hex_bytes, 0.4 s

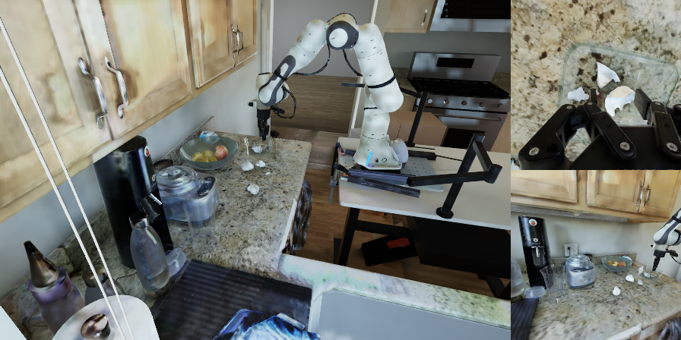R 40 665 1463, -2 100 0, 27 1 -96, 51. Camera 751, 0 52 86, 100 0 0

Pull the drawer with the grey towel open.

B5CC0C8406D5848A2B3C3
